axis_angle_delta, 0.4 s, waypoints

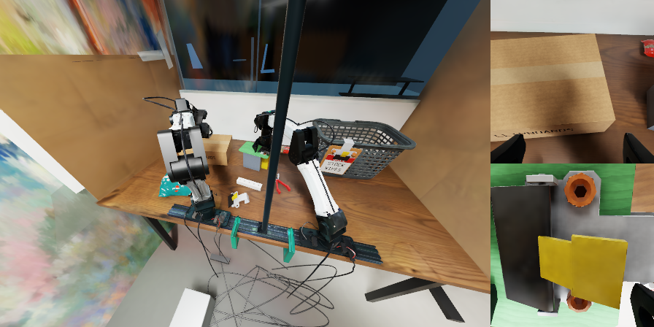R 408 55 135, 18 5 -98, -26 -96 -9, 96. L 329 374 278, 82 1 -58, 1 -100 0, 69. Camera -296 9 621, 76 17 -63, 22 -98 0

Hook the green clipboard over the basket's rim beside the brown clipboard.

right position: 0.0 0.0 -0.1; rotation: 0.95 0.28 -0.11 0.3; gripper: 6.6
left position: 0.0 0.0 0.0; rotation: -0.50 0.78 -0.37 0.1; gripper: 7.0
